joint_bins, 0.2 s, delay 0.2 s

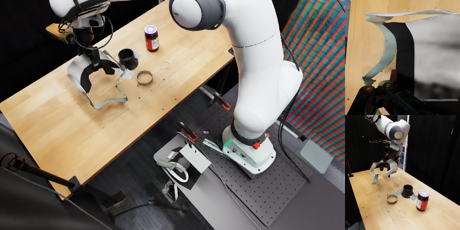R joints 9 34 15 -87 13 111 98, 584 317 201, -28 26 -92, 95 18 -24, 81. Camera -88 427 913, 36 -29 -89, -64 -77 -1

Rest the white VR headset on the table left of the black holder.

130 143 126 145 127 127 131 123
